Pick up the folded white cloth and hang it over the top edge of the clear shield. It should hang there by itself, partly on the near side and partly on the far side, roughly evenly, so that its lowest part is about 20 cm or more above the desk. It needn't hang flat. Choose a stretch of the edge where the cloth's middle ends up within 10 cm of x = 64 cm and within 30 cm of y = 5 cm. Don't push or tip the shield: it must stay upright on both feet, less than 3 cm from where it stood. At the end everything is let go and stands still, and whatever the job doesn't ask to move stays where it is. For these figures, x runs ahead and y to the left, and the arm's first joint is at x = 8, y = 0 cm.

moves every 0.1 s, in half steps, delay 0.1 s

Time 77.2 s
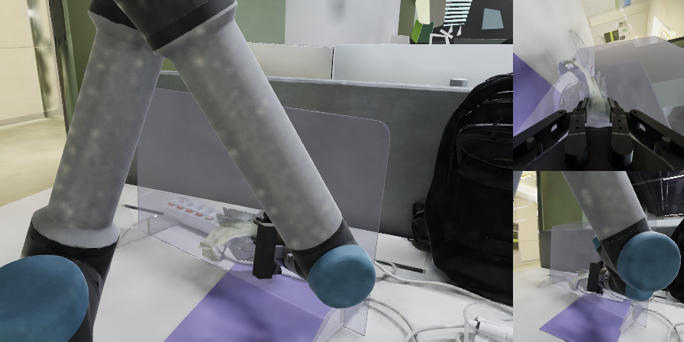C518 R502602464456516588512404523028

hold
hold
hold
hold
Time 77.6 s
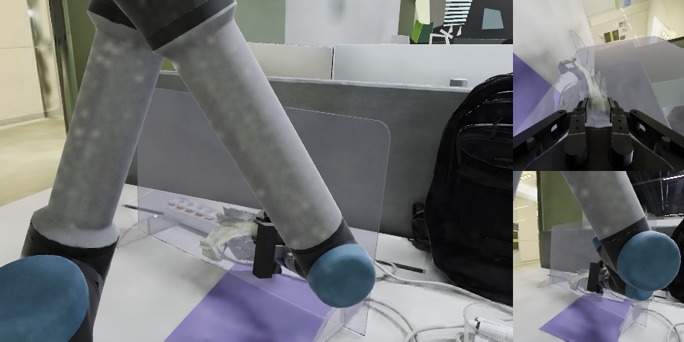C518 R502602464456516588512403523028

hold
hold
hold
hold
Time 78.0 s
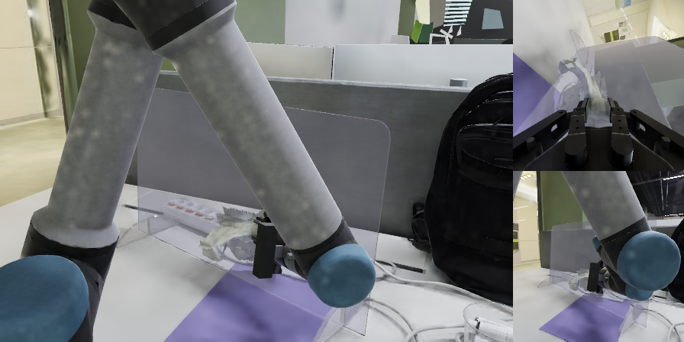C518 R502602464456516588512403523028

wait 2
R500490500
R500480500502500501490
R502468501
R503458503503500503490
R503460503
R503458503503500503490
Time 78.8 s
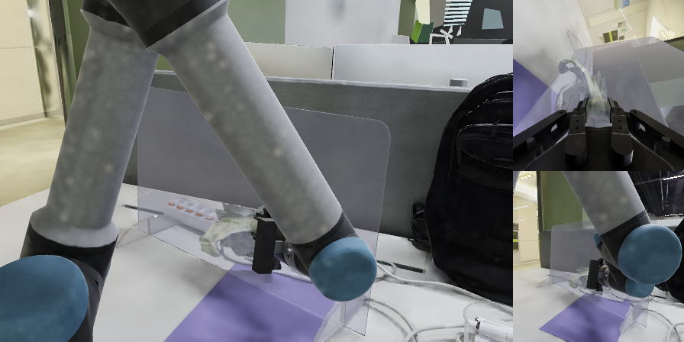C518 R502599464456515589513403523027

R505456504503500503474
R505458504503500503475
R506456502503500503475
R506454502503500503490
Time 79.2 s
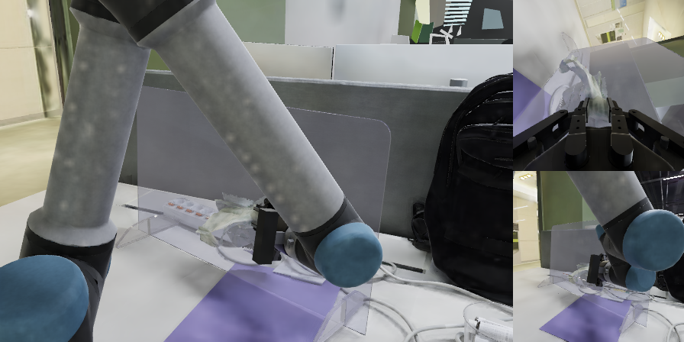C518 R502594464456514589514403522025

R506458502
R504468501
R503478503
R502486501
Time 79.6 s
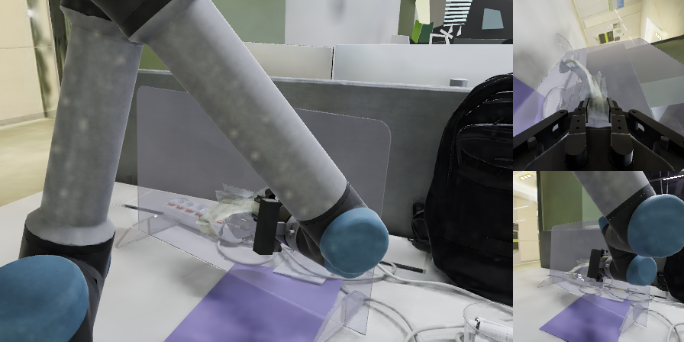C518 R502590465456512589515403521025

R502492501
R502494501
R503496500
R503496500
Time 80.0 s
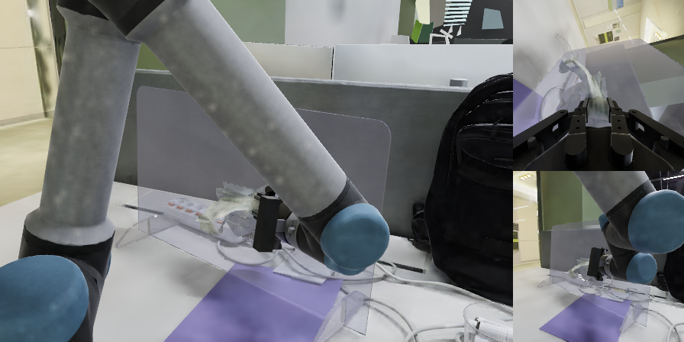C518 R502589465456512589515403521025

hold
hold
hold
hold
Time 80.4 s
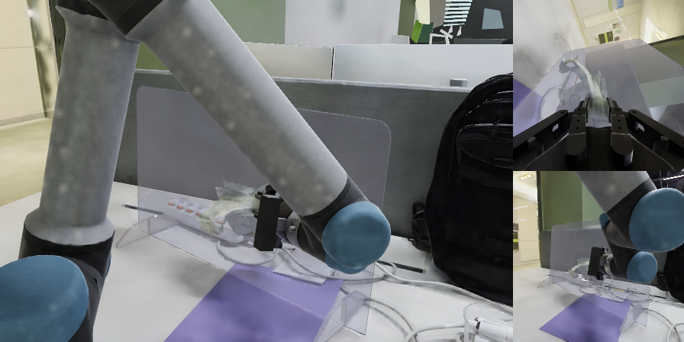C518 R502588465456512589515403521025

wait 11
R500490500
R500478503
R500478503
R503468503
R503462503
R502456504
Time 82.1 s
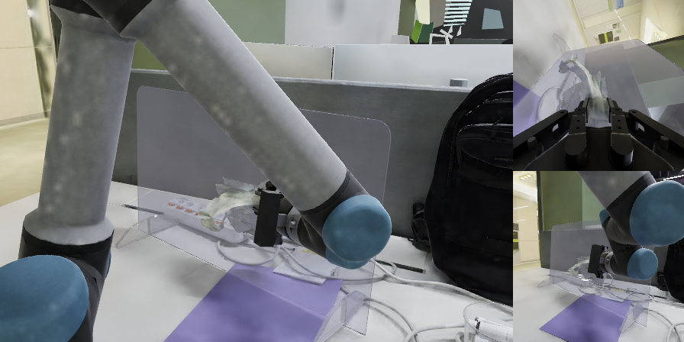C518 R503586465456512589515403521025

R502452504
R502462504
R502460504
R502460504
